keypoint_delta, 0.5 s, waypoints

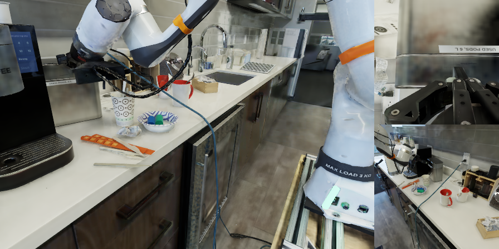R -358 133 725, -60 50 62, -72 0 -70, 0. Camera 336, 2 40 92, 100 -5 0

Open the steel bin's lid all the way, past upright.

R470505506495500496491500488
